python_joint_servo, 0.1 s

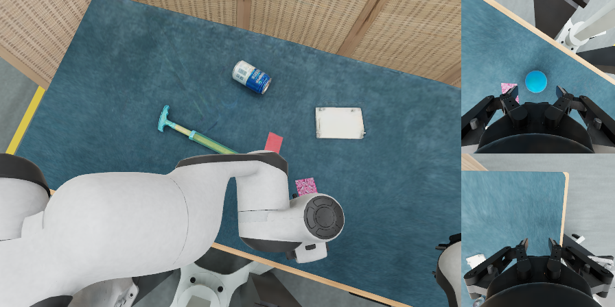R joints -20 -20 -23 -152 -10 133 12, 294 -521 202, -1 0 -100, -100 2 1, 48. L joints -13 20 -41 -131 24 144 35, 298 -183 91, 1 1 -100, -47 88 0, 85. Camera 244 -45 905, 23 6 -97, 27 -96 0
right.servo_j([-0.352, -0.341, -0.401, -2.655, -0.183, 2.327, 0.202])
right.gripper.move(0.048)
left.servo_j([-0.230, 0.355, -0.717, -2.293, 0.419, 2.520, 0.605])
left.gripper.move(0.085)

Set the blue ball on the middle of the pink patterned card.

left.servo_j([-0.299, 0.425, -0.642, -2.272, 0.482, 2.561, 0.555])
